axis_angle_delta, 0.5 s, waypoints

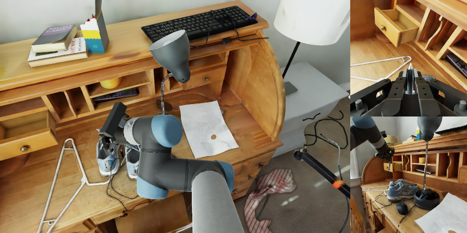R 632 46 294, 63 53 -56, 74 -63 23, 9. Camera 154 -3 876, 60 -24 -76, -37 -93 1

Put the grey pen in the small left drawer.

position: 4.7 18.8 3.3; rotation: -0.11 -0.83 0.55 27.9; gripper: 0.0
